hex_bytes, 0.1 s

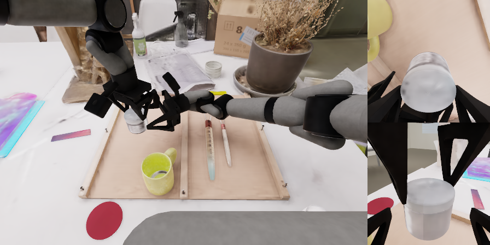R -117 365 381, -88 -1 -47, -47 -1 88, 89. L -139 338 366, 0 100 -1, -87 1 49, 60. Base. Camera 503, -1 72 69, 100 1 0

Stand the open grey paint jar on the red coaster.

7FC80081B8097FC806020800800800800800800CA7800800800
